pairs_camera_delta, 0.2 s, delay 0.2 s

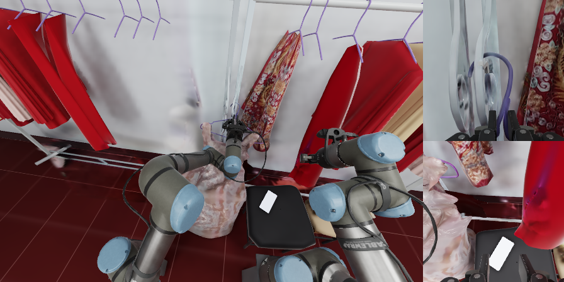R 405 84 673, 1 21 98, 99 9 -4, 35. L 133 -130 881, 15 -80 59, 99 15 -4, 15. Camera 1587, 3 -66 -75

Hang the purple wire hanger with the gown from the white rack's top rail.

R: grip=-1 | L: position x=+6 y=-16 z=-17 rotation rx=-5.6 ry=-1.5 rz=+1.5 grip=-15
